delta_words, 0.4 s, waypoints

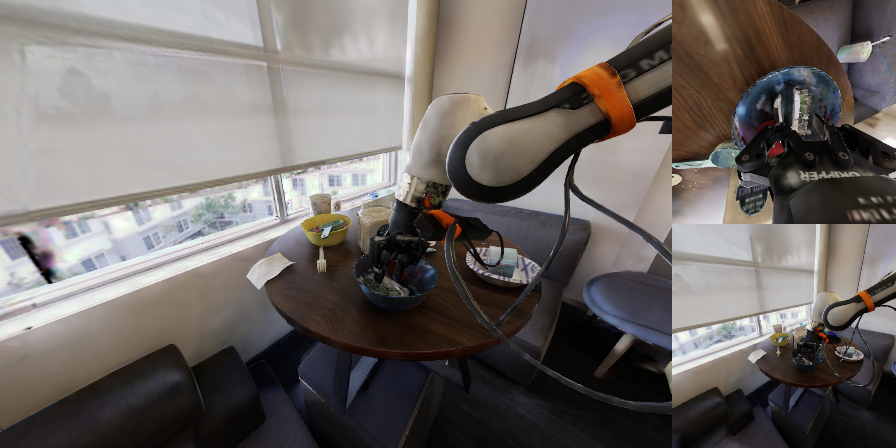R 91 294 398, -30 95 0, -87 -27 -42, 48. Camera 348, -3 38 92, 100 7 0

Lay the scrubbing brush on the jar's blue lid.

R left 13 down 24 near 1 ccw 1 tipleft 1 close 1
